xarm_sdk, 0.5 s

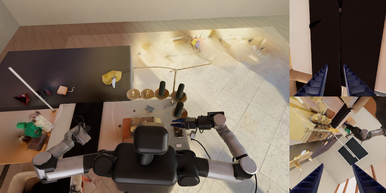R 274 -175 363, 5 92 -38, -70 30 65, 63. L 216 519 122, 22 37 -90, 12 -93 -35, 38. Camera -164 -14 1313, 56 3 -83, 4 -100 -1
right.set_servo_cartesian([274.2, -175.2, 362.7, 120.3, 41.6, -162.1])
right.set_gripper_position(518)
left.set_servo_cartesian([216.2, 518.9, 121.6, -158.9, -14.7, 2.1])
left.set_gripper_position(310)

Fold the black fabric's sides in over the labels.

right.set_servo_cartesian([274.2, -175.2, 362.6, 120.3, 41.6, -162.1])
right.set_gripper_position(522)
left.set_servo_cartesian([223.9, 486.8, 220.6, -158.9, -15.0, 2.0])
left.set_gripper_position(490)
